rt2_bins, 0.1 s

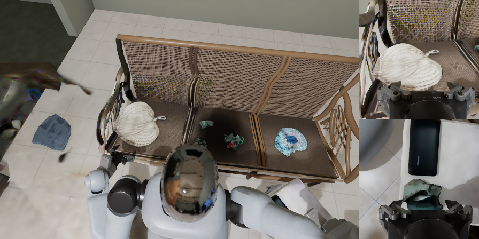R -28 -560 178, 5 -6 -100, 64 -76 8, 95. L 303 333 153, 79 -20 -57, -23 -97 2, 102. Camera -124 23 1285, 49 3 -87, 10 -99 2

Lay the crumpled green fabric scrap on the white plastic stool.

0 128 129 139 129 128 128 17 128 128 128 128 128 128 0
